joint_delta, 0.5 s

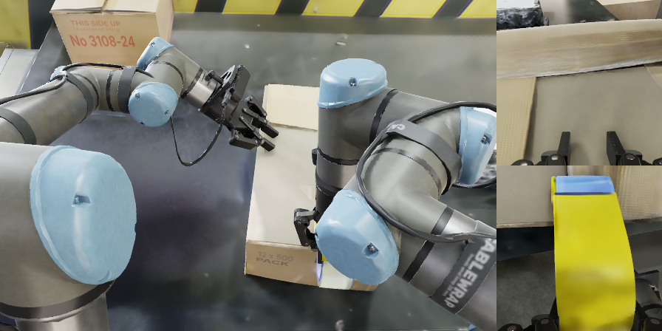R joints -41 -73 -111 -102 99 56, 262 -171 259, -27 -13 -95, -12 -98 17, 56. L joints -96 -118 -89 -73 37 104, 576 -82 180, -21 -79 -57, -97 26 0, 36. Camera 3 0 855, 59 -4 -80, -2 -100 3

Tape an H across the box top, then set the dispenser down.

R532528467497526531460 L500500500500500500501
